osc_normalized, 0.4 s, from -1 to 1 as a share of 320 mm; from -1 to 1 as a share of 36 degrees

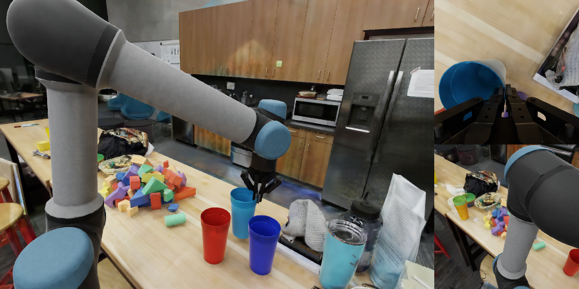R 461 -236 173, -1 6 -100, 25 -97 -6, 3. Camera -145 -393 562, 84 42 -33, 46 -89 2

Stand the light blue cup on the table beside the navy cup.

[0.001, 0.000, -0.047, 0.000, 0.000, 0.000, 0.99]
